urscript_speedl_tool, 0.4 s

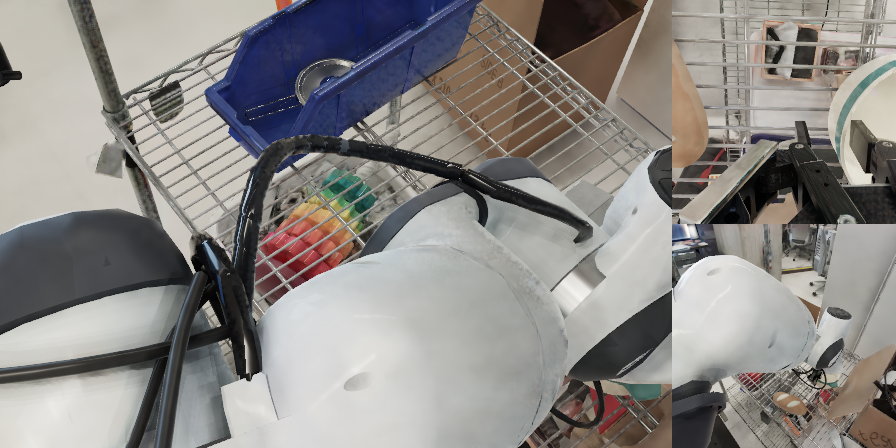R 249 833 363, 0 100 6, 77 -4 64, 36. Camera 892, 0 85 53, 100 0 0

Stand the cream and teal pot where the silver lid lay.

speedl(in_tool([0.000, 0.003, 0.002, 0.00, 0.01, 0.00]), a=5)
rq_move(150)
